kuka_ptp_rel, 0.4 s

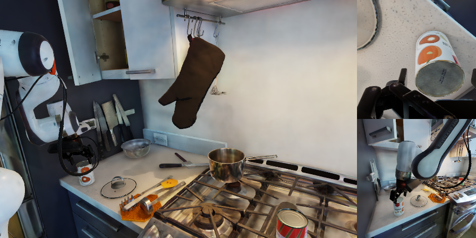R joints 29 22 16 -121 -25 157 29, 446 454 116, 22 13 -97, -58 82 -2, 88. Camera -8 -553 568, 75 61 -26, 61 -79 -8

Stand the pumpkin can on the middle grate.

PTP_REL {A1 0.39, A2 1.72, A3 -0.64, A4 0.81, A5 -0.65, A6 0.85, A7 0.27}
GRIP(87.8)
